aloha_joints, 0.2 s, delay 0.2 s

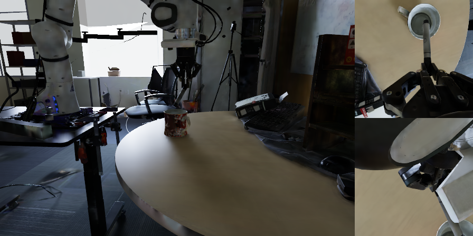R joints 17 18 -22 -119 10 134 -83, 581 -40 186, 0 3 -100, -94 35 1, 17. Camera 631 -951 269, -9 97 -24, 100 9 0
[0.290, 0.306, -0.378, -2.079, 0.183, 2.345, -1.440, 0.19]

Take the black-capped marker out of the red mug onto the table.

[0.380, 0.382, -0.374, -1.969, 0.053, 2.272, -1.251, 0.00]
